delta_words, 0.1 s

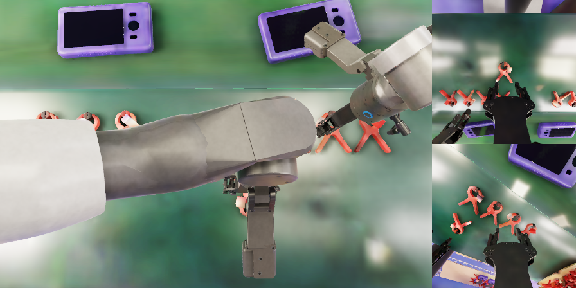R 207 610 143, -3 100 2, 83 1 56, 47. L 52 606 19, 2 99 -15, -100 2 0, 47. Camera 696, -1 99 16, 100 1 0

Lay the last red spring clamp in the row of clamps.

R right 9 up 4 away 3 tipright 1 open 1 L right 4 near 3 tipaway 0 open 1
